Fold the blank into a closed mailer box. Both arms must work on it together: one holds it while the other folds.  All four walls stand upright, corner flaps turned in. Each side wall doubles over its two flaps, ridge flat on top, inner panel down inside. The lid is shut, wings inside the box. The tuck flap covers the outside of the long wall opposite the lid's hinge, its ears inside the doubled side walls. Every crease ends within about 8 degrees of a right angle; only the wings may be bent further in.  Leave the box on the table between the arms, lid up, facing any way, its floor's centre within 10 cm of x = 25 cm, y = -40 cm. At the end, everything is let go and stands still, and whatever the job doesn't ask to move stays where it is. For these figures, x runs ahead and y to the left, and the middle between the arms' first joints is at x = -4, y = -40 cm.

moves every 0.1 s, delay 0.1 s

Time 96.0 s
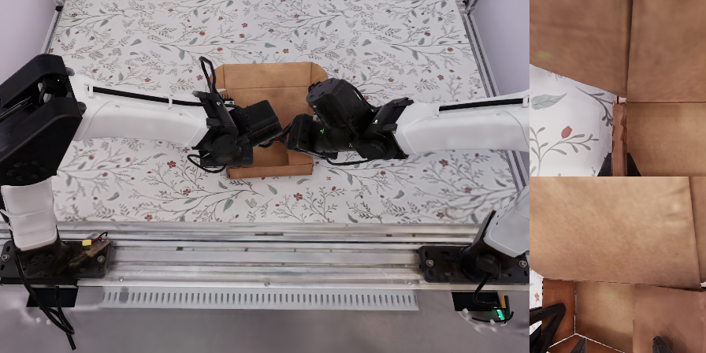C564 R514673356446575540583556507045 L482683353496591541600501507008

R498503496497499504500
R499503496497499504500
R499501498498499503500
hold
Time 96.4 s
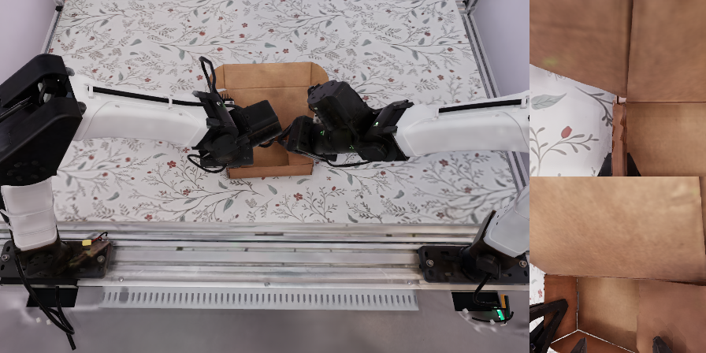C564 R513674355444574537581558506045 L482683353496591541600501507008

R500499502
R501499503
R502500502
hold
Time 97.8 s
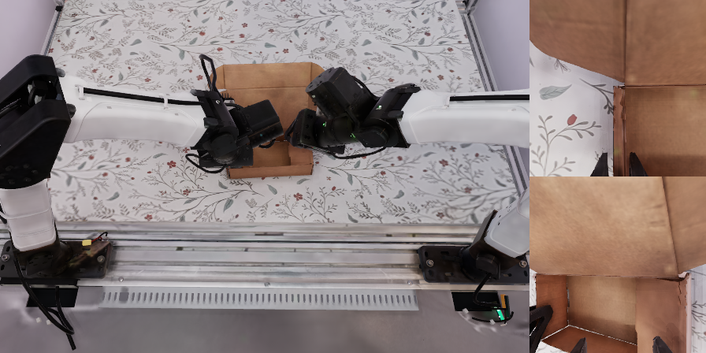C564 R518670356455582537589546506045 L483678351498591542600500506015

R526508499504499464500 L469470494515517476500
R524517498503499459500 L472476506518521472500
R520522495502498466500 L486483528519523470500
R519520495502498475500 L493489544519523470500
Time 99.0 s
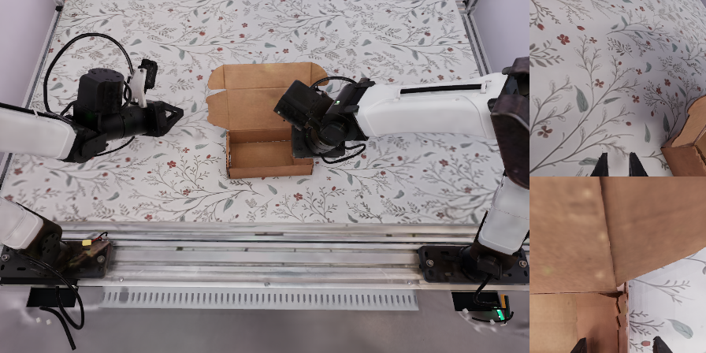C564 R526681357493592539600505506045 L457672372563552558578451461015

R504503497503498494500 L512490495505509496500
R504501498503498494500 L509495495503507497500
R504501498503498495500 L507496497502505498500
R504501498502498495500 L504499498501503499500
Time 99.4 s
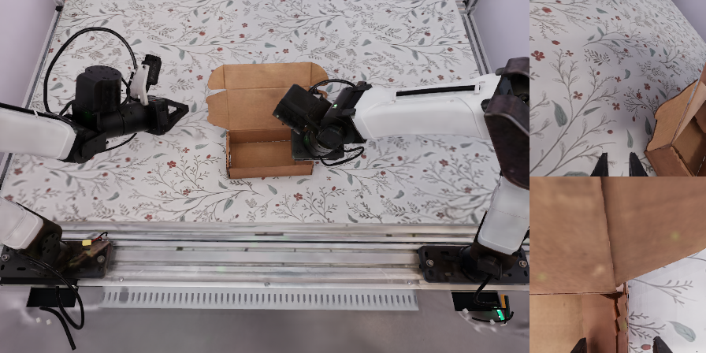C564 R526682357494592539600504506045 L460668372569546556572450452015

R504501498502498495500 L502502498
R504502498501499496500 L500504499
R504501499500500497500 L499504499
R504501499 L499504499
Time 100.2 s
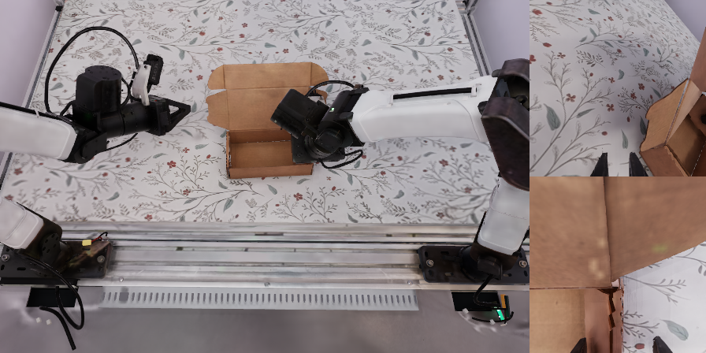C564 R527683356498591541600499508045 L461668372571545554571450450015

hold
hold
hold
hold
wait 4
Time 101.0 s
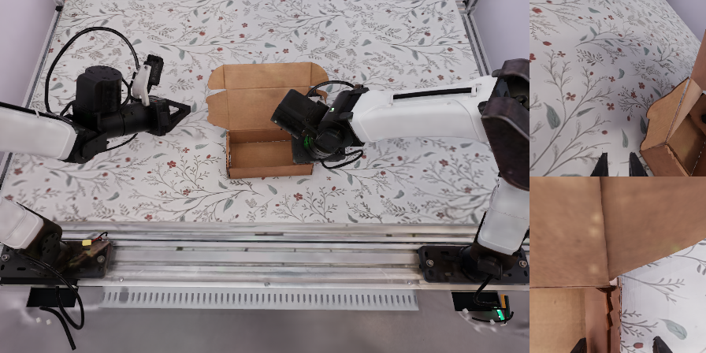C564 R527683356498591541600499508045 L461668371571546554571450450015

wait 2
R498499500
R498499500500500501463 L504505507505508493500
R498499500500500501463 L508510514509517487500
R499499500500500500476 L511514520513525481500
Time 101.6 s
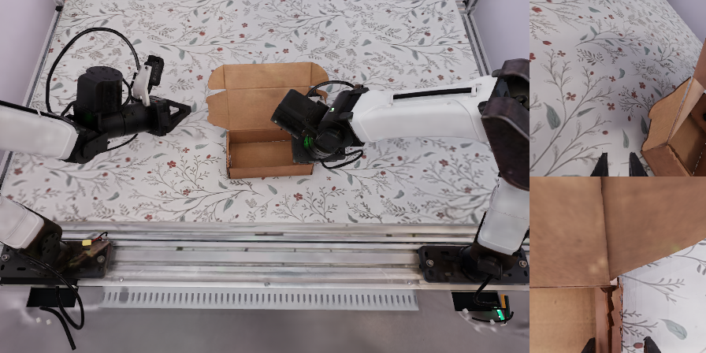C564 R527683356498591541600499508021 L461670372572545553569449449015

L514505523518530476500
L527479521522526478500
L535463516524520482500
L535457502520513488500
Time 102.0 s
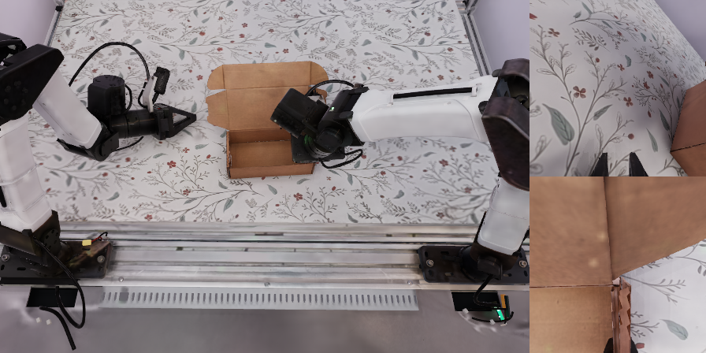C564 R527682356498591541600499508008 L463682378585533540552441439015

L533463492514509492500
L522471486508504496500
L512471485506499499500
L503470487505490504500
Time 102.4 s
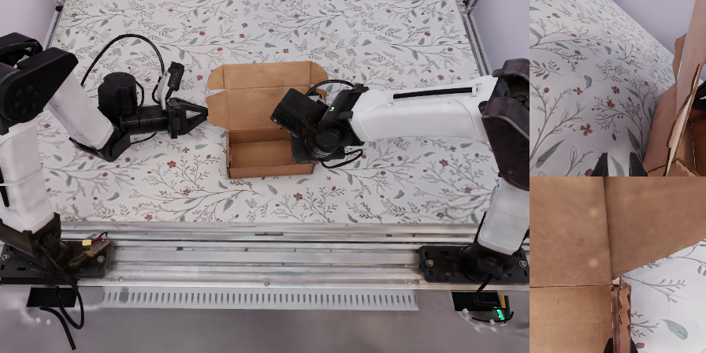C564 R527682356498591541600499508008 L472676375591525534542446428015

L501471488505483508500
L502477491503478511500
L501486493500475514500
L500494498498474514500
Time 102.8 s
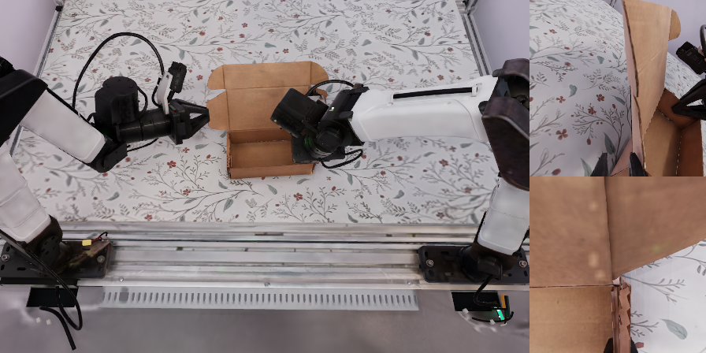C564 R527682356498591541600499508008 L475667368585528545553453429015

L498499500497474515500
L498502502497477513500
L499500504497480510500
L503493508499482507500
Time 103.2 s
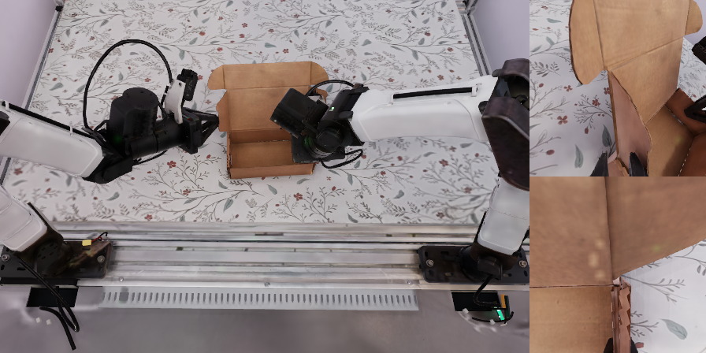C564 R527682356498591541600499508008 L478667364571540558570461441015

L508488509501484505500
L511486510502485503500
L512486511502486503500
L511489513502487502500
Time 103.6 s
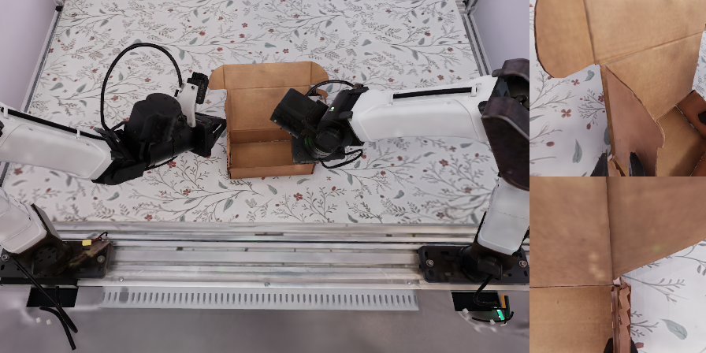C564 R527683356498591541600499508008 L481667363561546565579466449015

L511494514501488503500
L507498512500491502500
L503498510500493501500
L488488500501498497500
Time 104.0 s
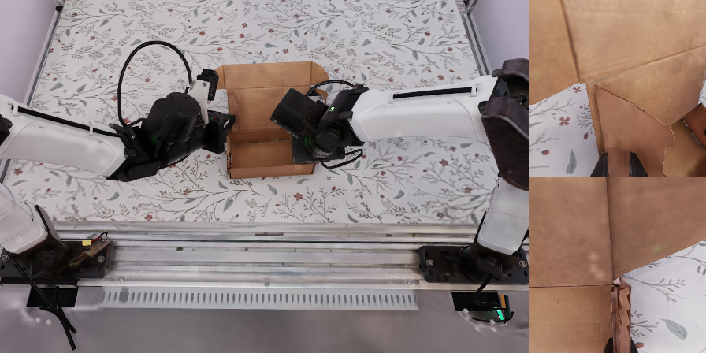C564 R527683356498591541600499508008 L484666365554548569584470456015

L477479491501503494500
L457470499501510489500
L445462512502516485500
L459462522494522490500
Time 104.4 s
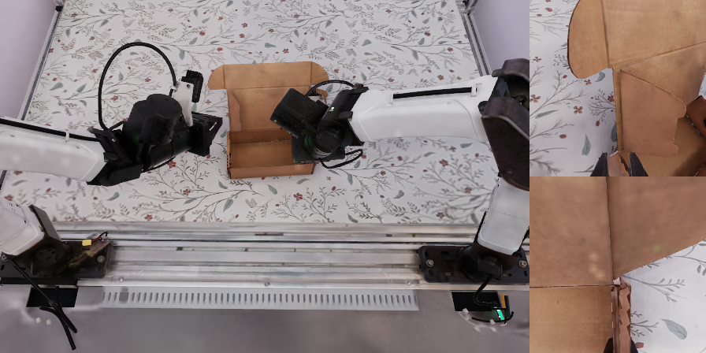C564 R527683356498591541600499508008 L475663364556546569583466455015

L484468516485530498500
L508472505477538504500
L514472501473540506500
L506491491476531506500
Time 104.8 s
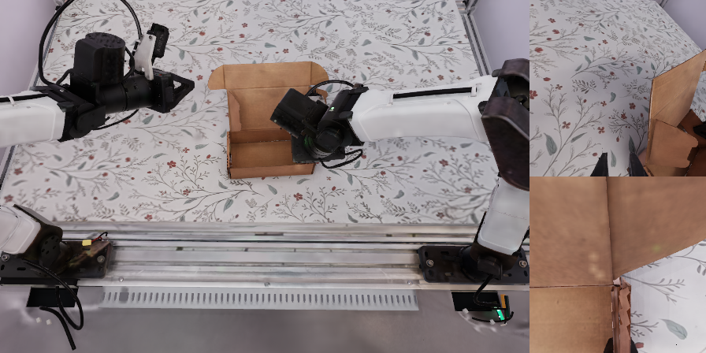C564 R527683356498591541600499508008 L466650376569549554573458445015

L500508480480521505500
L499514471486514502500
L501507479492509500500
L501500489497506499500
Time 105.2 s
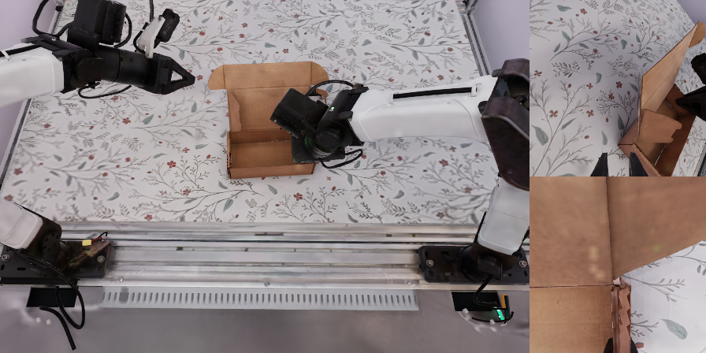C564 R527683356498591541600499508008 L465651375573560532565452441016

L502497494499505498500
L502496496499503498500
L502495499
L501496501
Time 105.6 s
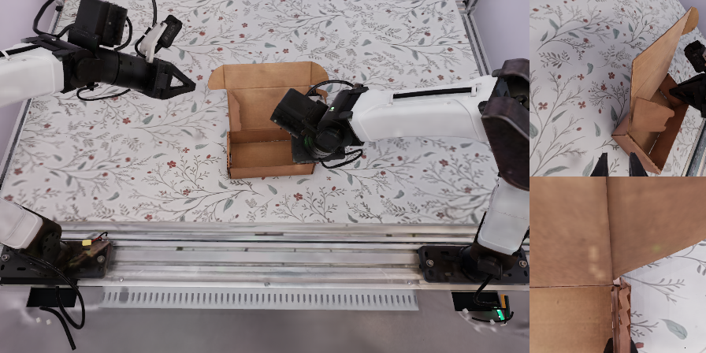C564 R527683356498591541600499508008 L466651372575561527562450440016

L501496503
L500496504
L500496504
L500496504
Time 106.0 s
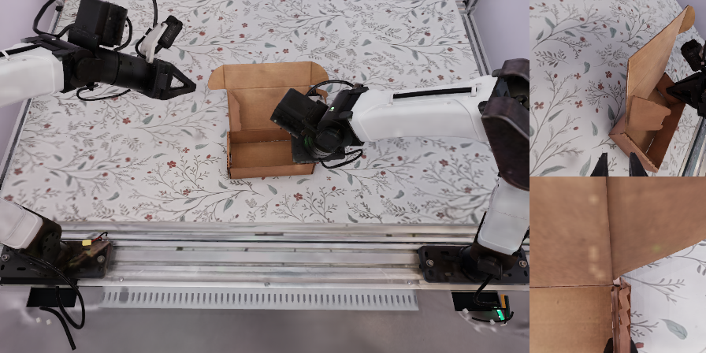C564 R527683356498591541600499507008 L466651372576560526561449439016

L500498503
L499499502
hold
hold
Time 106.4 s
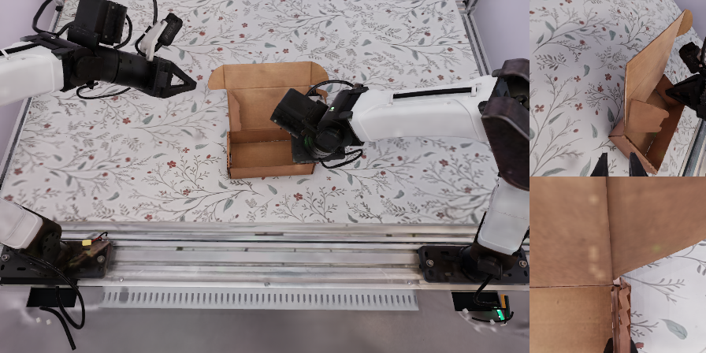C564 R527683356498591541600499507008 L466650372576560526561449439016

L499500501501500500540
L499500501501500500540
L500500501501500500540
L500500501501500500516
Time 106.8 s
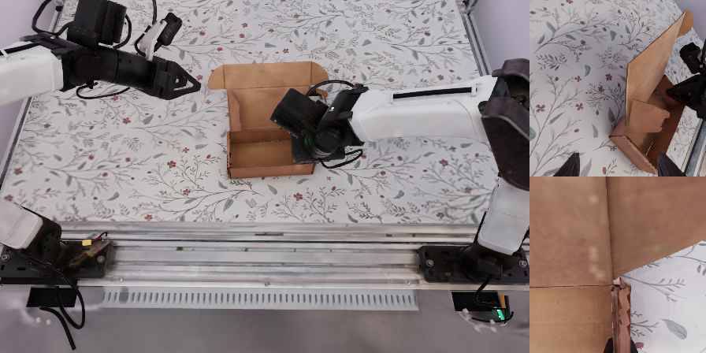C564 R527683356498591541600499507008 L466650373576560527561449439057

L500500500501500500510
hold
hold
hold
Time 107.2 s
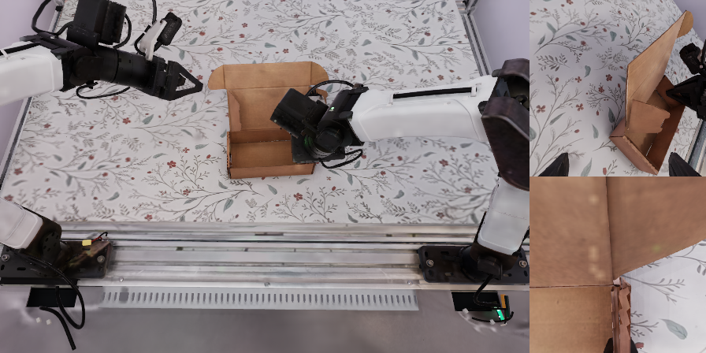C564 R527683356498591541600499507008 L466650373576559527561449439069

L507506504496501502500
L515512507492503504500
L522512508490504506500
L526513504489505508500
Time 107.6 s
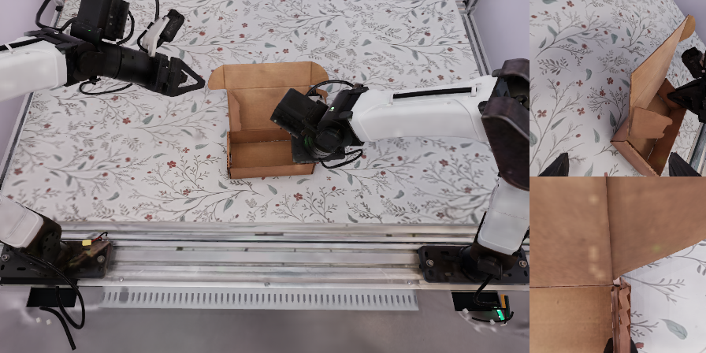C564 R527683356498591541600499507008 L468650376576560526561449440069

L526509495489506509500
L524506492490506509500
L518504488490503512500
L514504485489500514500
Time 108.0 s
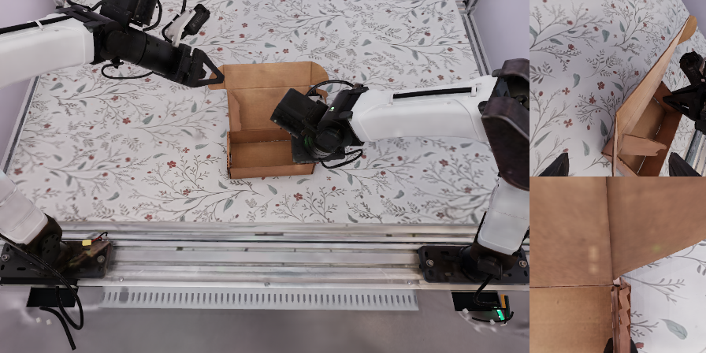C564 R527683356498591541600499507008 L477650378574565517560448439069

L511504483490492518500
L509505484491484521500
L505510488491474525500
L503512494492468528500
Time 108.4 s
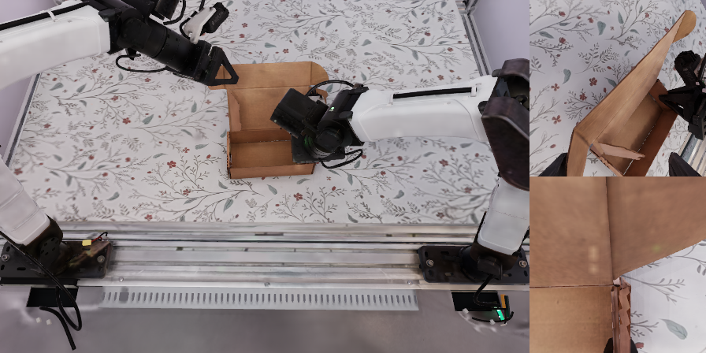C564 R527683356498591541600499507008 L483648375565574516567453443069

L499515501493463530500
L495518505494460532500
L488521506494460533500
L483521506495460533500
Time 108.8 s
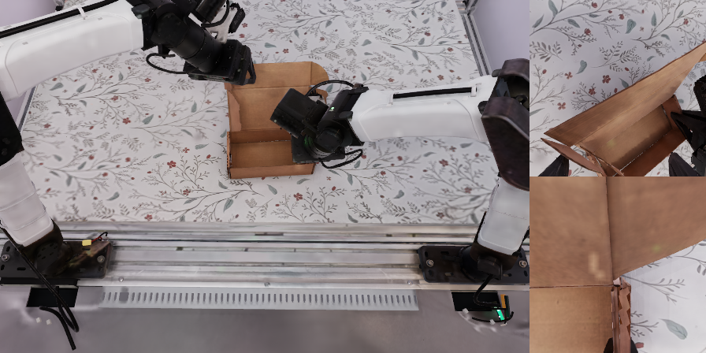C564 R527683356498591541600499507008 L489648375542587528588468466069

L478520506496463531500
L474518504496466529500
L473514499497475523500
L474510495498483517500
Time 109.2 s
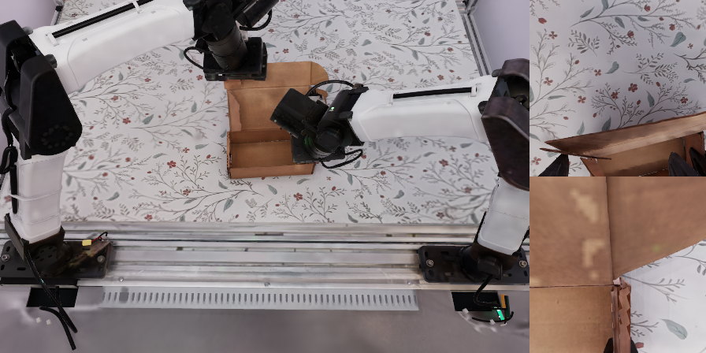C564 R527683356498591541600499507008 L490652379513594532599488495069

L476507491498490513500
L483503492499494509500
L487503494499496507500
L490502494500496506500
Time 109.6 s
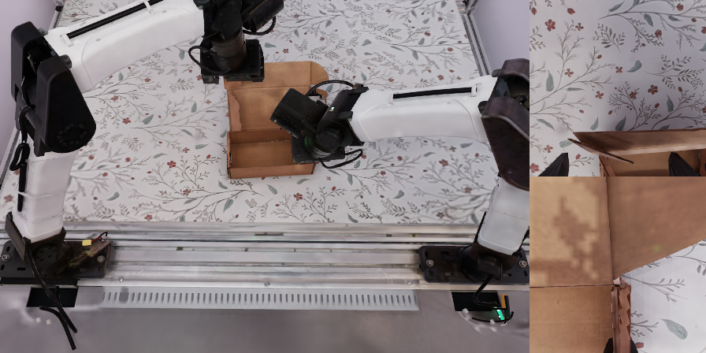C564 R527683356498591541600499507008 L487653379503595531600495504069

L492502495500497506500
L495502496500498504500
L497501498
L498502501
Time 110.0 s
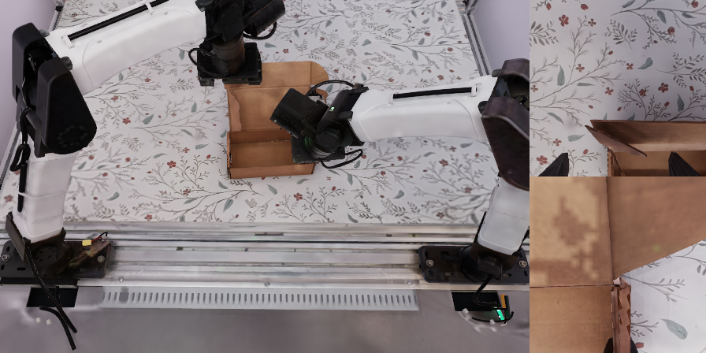C564 R527683356498591541600499507008 L484654377498595531600500506069

L500502502
L500502502
L501502502
L501501501
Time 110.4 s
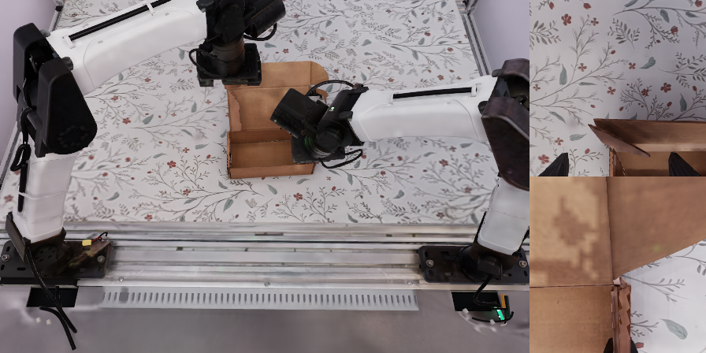C564 R527683356498591541600499507008 L484654377497595531600501507069

L501500501
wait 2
L499500501498498502500
L497502502496495504500
L493502501496492507500
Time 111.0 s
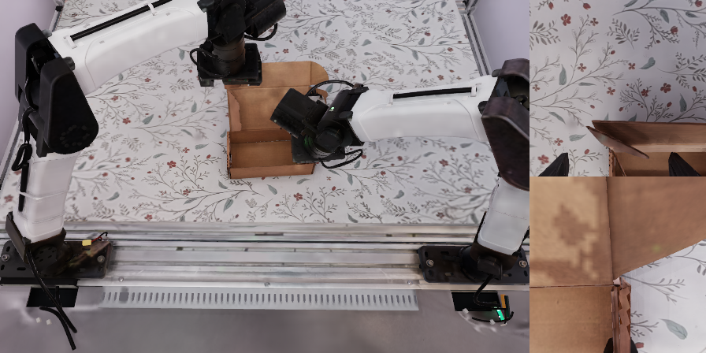C564 R527683356498591541600499507008 L485654378497595531600501507069

L487503496495490510500
L481502494496491509500
L479500494497494507500
L481498492498496505500
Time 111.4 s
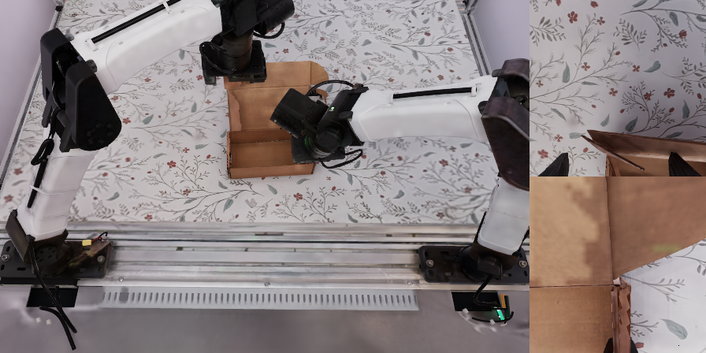C564 R527683356498591541600499507008 L485655379491596528599506514069

L483496492499498504500
L484491492500498502500
L485487491
L485482491
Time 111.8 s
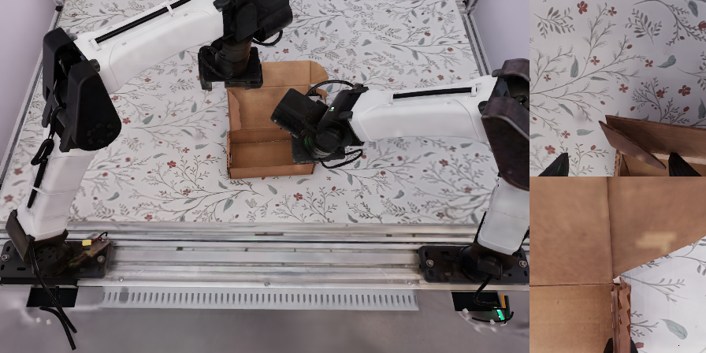C564 R527683356498591541600499507008 L482658377486596524598511515069

L485478492502498499500
L485479494503500497500
L484483495502502496500
L485486496502502496500
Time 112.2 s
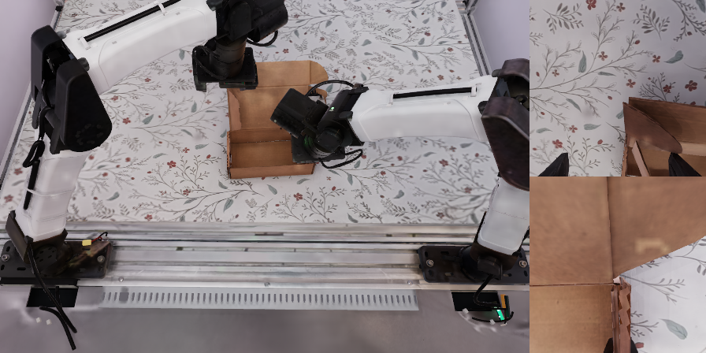C564 R527683356498591541600499507008 L479656375486596524598511515069

L487486501502504494500
L490488503502505493500
L492491501502505494500
L494491500501505494500
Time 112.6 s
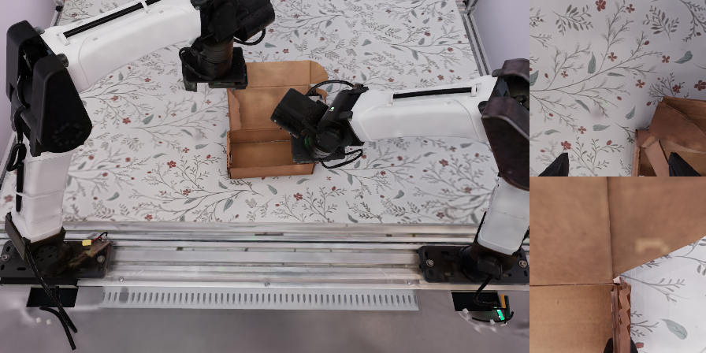C564 R527683356498591541600499507008 L475655375488596525599509514069

L497490500501505494500
L498490499501504495500
L498490499501503495500
L498489498501502496500
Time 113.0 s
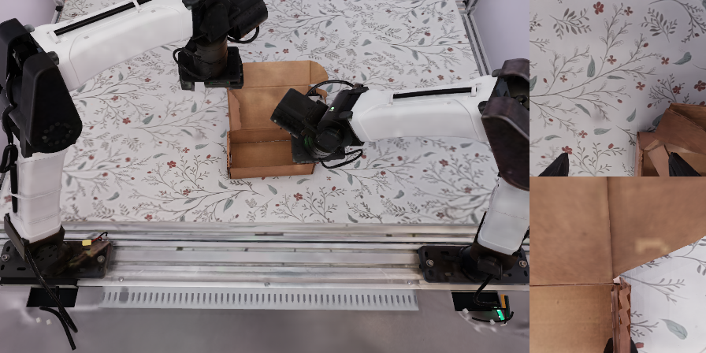C564 R527683356498591541600499507008 L475655376490596526599507511069

L498489497501502496500
L497489497500502497500
L497489497500502497500
L499493498
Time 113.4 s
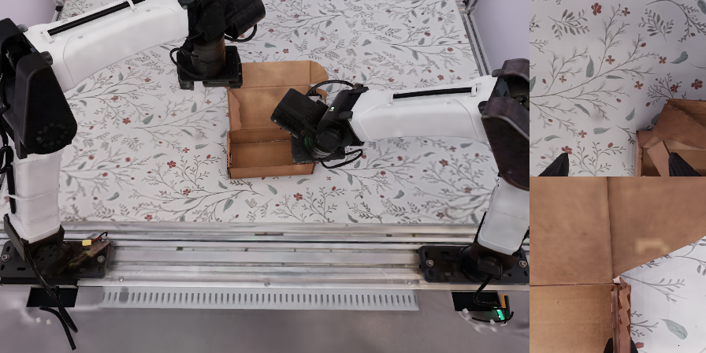C564 R527683356498591541600499507008 L474654375493596527599504510069

L499499498
L500503499
L500505499
L500503500
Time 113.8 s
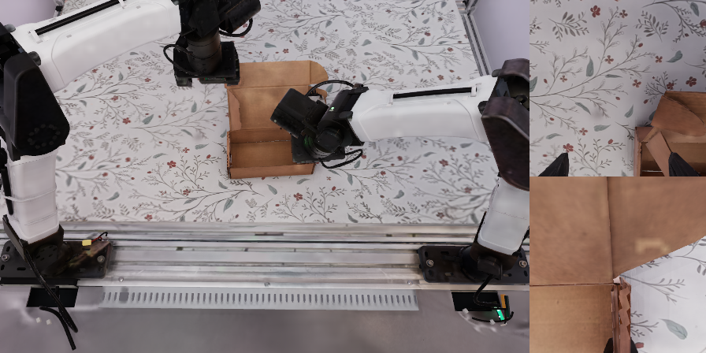C564 R527683356498591541600499507008 L474652375495596527600503509069

L500503500
L500503500
L500503500
L500503500
L500503500
L500503500
L510502503503500501500
L518500505506500501500
L519500506506500501500
L522499507508499502500
L520498507509498502500
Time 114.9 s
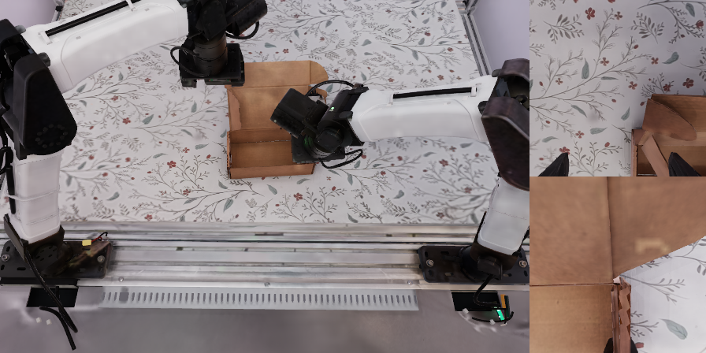C564 R527683356498591541600499507008 L477653375494596529600504508069

L518497508509497503500
L514498506508497503500
L510499507506496503500
L505501507504496503500
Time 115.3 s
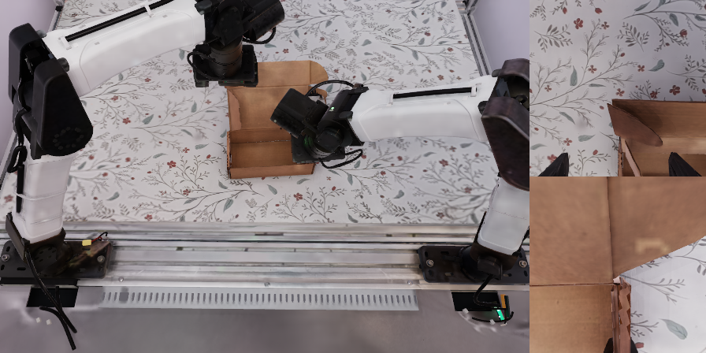C564 R527683356498591541600499507008 L482653377493594534600505508069

L503502507504496503500
L502503506503497502500
L500504506503497502500
L501502505502498501500
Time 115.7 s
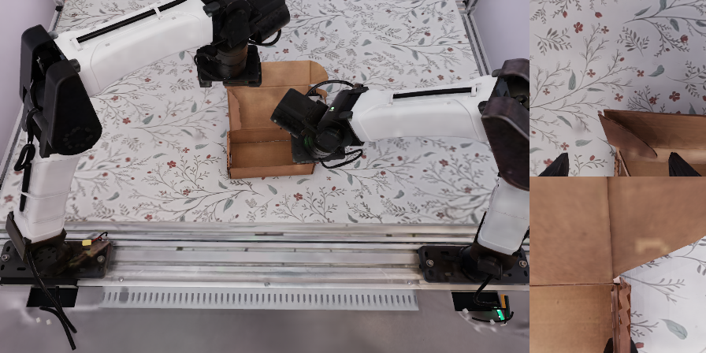C564 R527683356498591541600499507008 L483655378491593535599506510069

L501502505502498501500
L501501505502498501500
L502501504503498501500
L502500504503498501500
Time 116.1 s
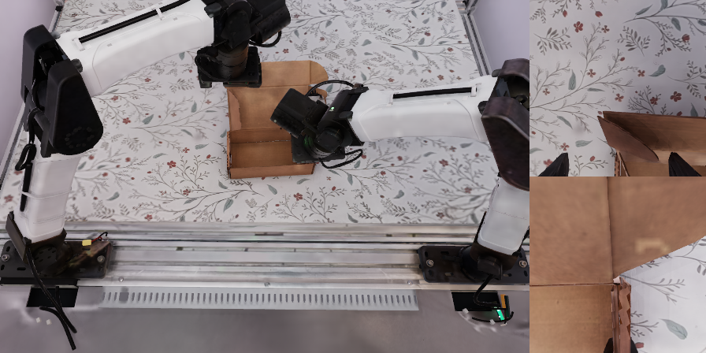C564 R527683356498591541600499507008 L483655378490593535599507510069

L502499504503498501500
L501499505502498500500
L502498503
L501498501
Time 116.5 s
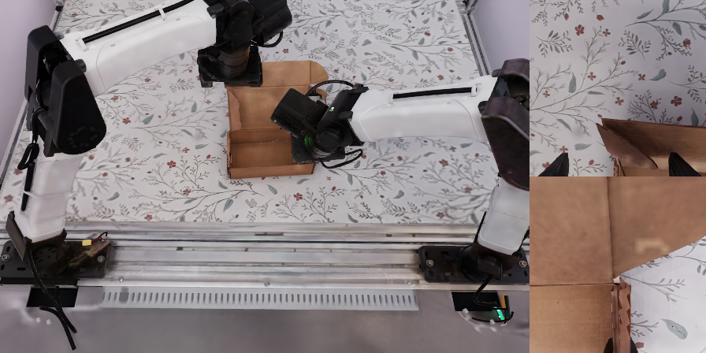C564 R527683356498591541600499507008 L483656379489593536599507511069

hold
hold
hold
hold
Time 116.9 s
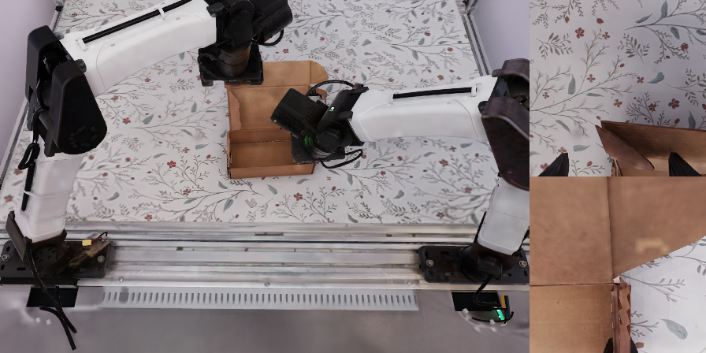C564 R527683356498591541600499507008 L483655380489592537599507512069

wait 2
L495500498
L492500497
L489500497
L487498497
L491491498
L495485500503501496500
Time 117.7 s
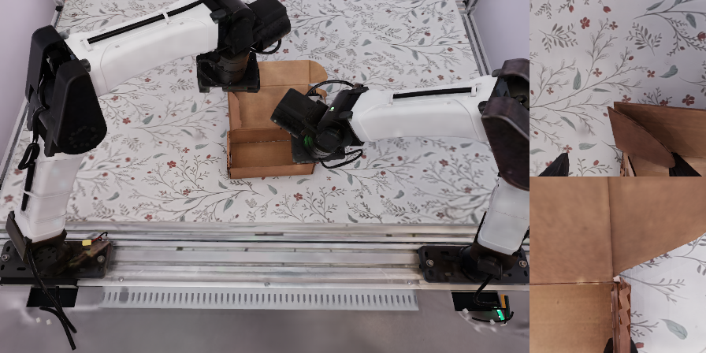C564 R527683356498591541600499507008 L481659378485593534599511512069

L497482502504501496500
L497483502503501496500
L495484500503502496500
L494484499503502495500
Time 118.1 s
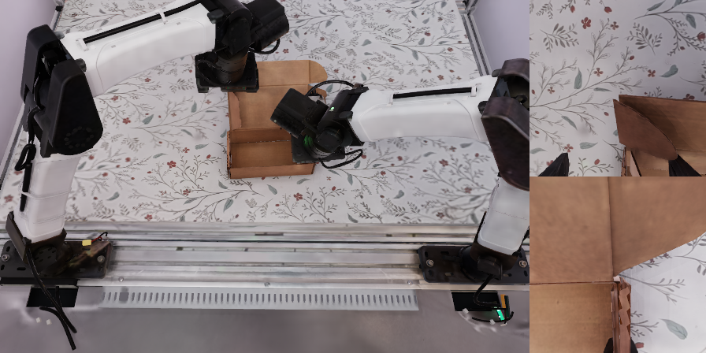C564 R527683356498591541600499507008 L481658378486593535599510512069

L494483498503503495500
L495484499502503494500
L495488499501503495500
L493491499500503495500
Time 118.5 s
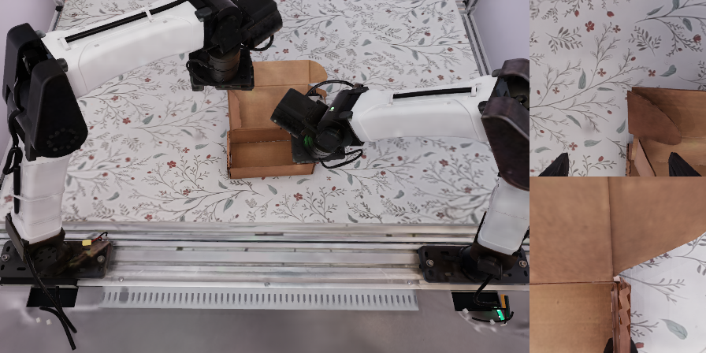C564 R527683356498591541600499507008 L479655377489592537599508511069

L493493499500504494500
L493494499500505493500
L495494500500505493500
L498493501501504493500
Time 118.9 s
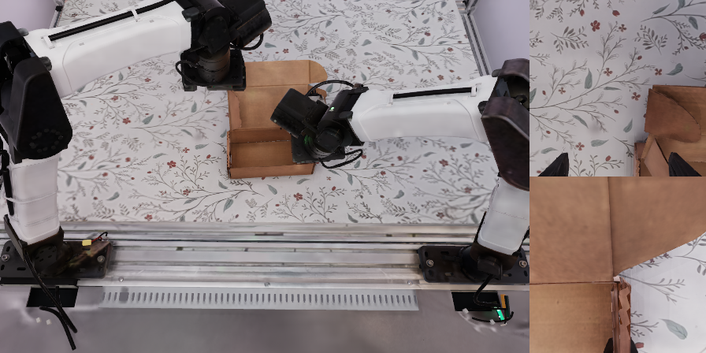C564 R527683356498591541600499507008 L475655376491593537599506509069

L501494501501503494500
L502495500500503495500
L502495500500502496500
L502495500500502496500
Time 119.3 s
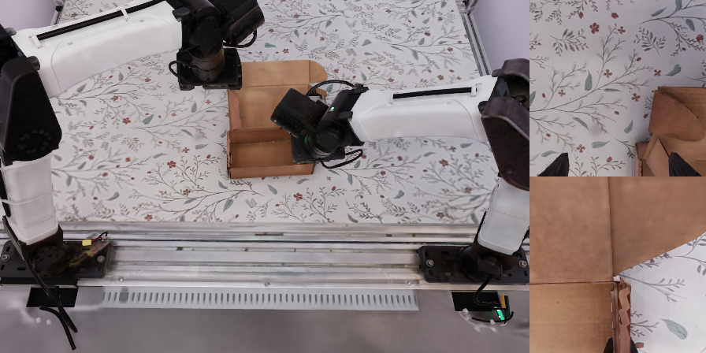C564 R527683356498591541600499507008 L475654377494592537600504508069

L501495500500502497500
L501495500500502497500
L501495499500502497500
L501496499
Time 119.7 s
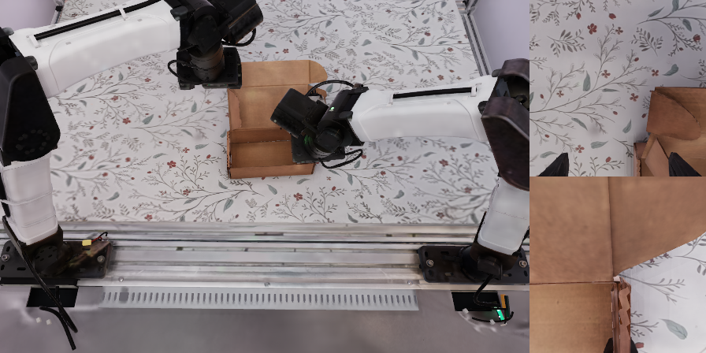C564 R527683356498591541600499507008 L475654377495593538600502507069

L501498499
hold
L500502500
L500502500
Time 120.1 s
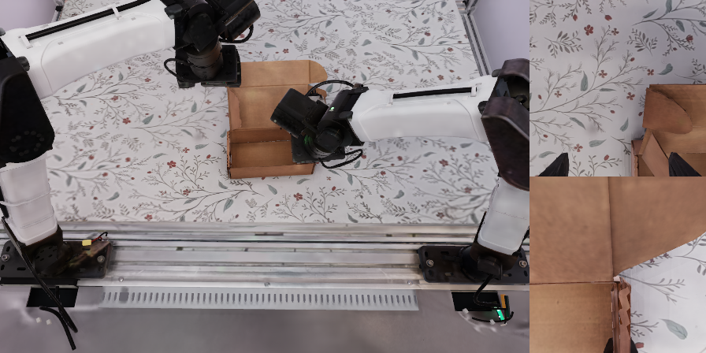C564 R527683356498591541600499507008 L475652377498593538600500506069

L499502500
L499502500
L499502500
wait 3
L492499494507512498460
L483497486514526496460
L477492480520537494460
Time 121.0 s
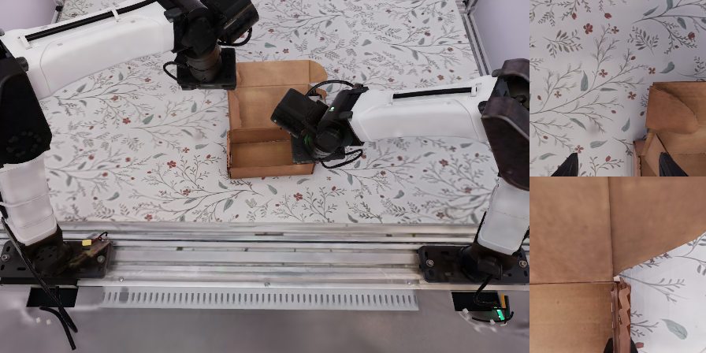C564 R527683356498591541600499507008 L473655375498593538600501501044

L485476485526544488469
L502474491530547485475
L512483490530550487493
L521494485529551489500
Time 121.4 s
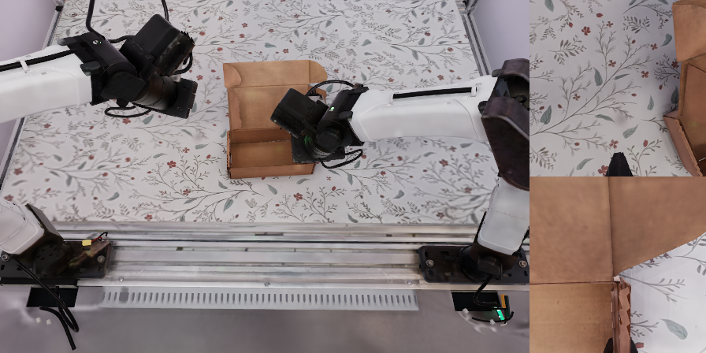C564 R527683356498591541600499507008 L461654365520583551594499465000

L527496482529552489500
L531495479529552488500
L532492476530552487500
L533490475531553486500
